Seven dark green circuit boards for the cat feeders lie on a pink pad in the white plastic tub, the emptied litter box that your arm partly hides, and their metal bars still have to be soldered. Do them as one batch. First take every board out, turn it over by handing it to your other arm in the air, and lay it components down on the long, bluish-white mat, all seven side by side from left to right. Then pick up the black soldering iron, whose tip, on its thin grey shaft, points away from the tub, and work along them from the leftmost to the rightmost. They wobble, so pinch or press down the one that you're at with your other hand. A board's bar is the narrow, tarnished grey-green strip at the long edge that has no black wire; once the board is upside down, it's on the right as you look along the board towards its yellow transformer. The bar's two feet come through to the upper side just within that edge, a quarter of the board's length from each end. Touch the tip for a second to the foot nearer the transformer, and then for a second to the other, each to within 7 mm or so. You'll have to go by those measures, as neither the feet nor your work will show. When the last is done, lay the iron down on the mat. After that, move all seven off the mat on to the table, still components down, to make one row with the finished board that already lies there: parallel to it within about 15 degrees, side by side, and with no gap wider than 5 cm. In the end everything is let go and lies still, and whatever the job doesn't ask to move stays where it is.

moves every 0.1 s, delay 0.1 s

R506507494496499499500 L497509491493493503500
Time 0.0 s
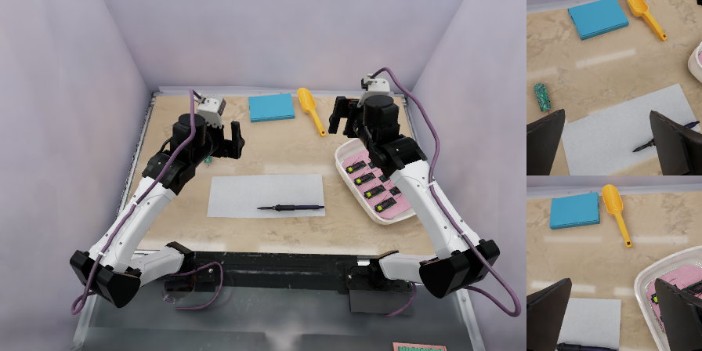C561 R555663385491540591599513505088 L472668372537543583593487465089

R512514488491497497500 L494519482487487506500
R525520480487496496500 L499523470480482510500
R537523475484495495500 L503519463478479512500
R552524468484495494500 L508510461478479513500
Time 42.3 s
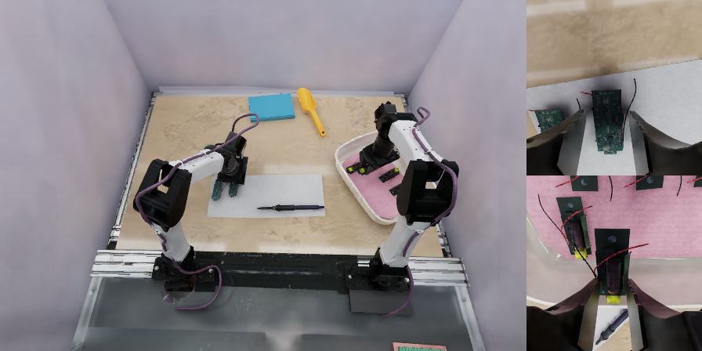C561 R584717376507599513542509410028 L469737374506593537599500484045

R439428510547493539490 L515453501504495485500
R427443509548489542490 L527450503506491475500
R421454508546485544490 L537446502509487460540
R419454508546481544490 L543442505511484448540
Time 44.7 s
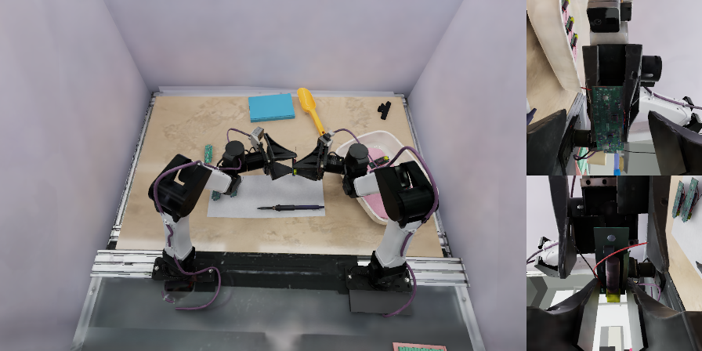C561 R519701367402501522500600496028 L519701372596505529504400502086

R500495500 L501491504501498497500
R500498502 L501492503501498497500
R500501502 L500492502501499497500
R500502502 L500492502
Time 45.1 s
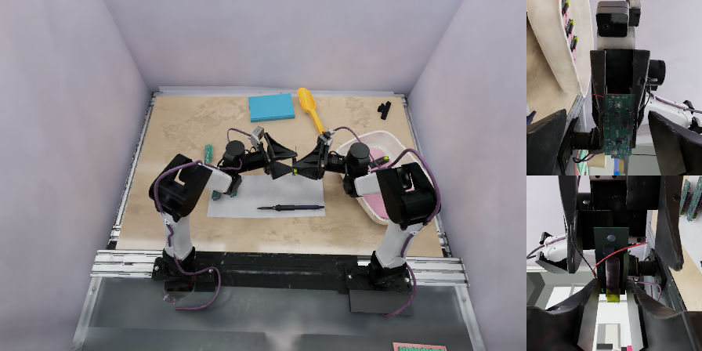C561 R519699367402500521500600499028 L520701373595504530504400502086

R500502502 L500493502
R500502501 L500494502
R500502501 L500496501
R500502501 L500498500
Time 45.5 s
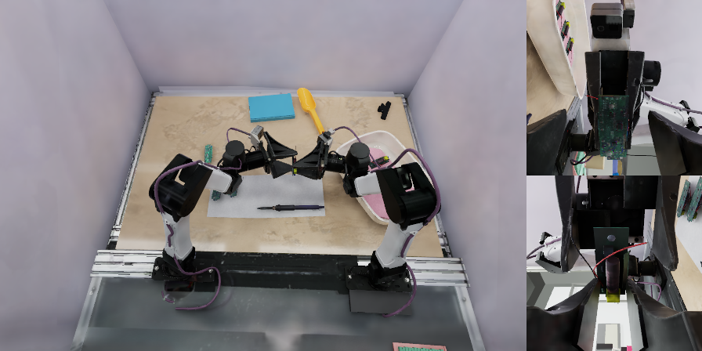C561 R519699367402500521500600499028 L520699373595502531502400501086

R500502501
R500502501
hold
hold
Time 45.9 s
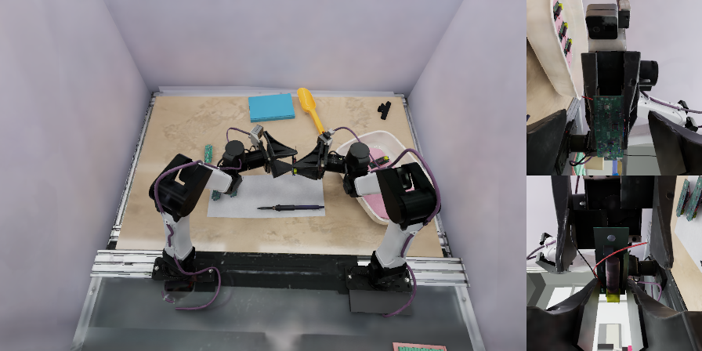C561 R519699367402501521500600497028 L520699374595502531501400501086

hold
L500500500500500501460
L500499500500500501460
L500499500500500501460
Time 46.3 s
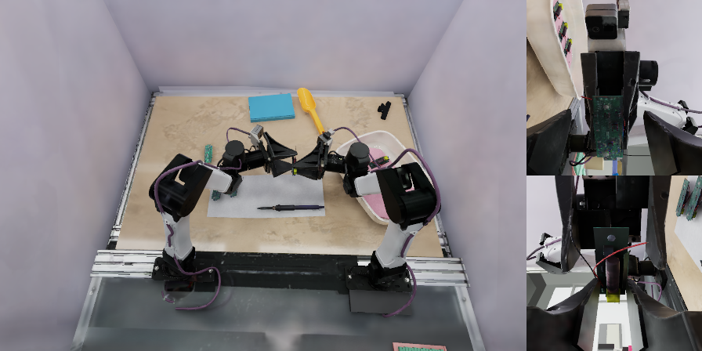C561 R519699367402501521500600497028 L520699374595502531501400501048

L500498500500500501462
L500498500500500501467
L500499500500500501481
L500500500499500501483
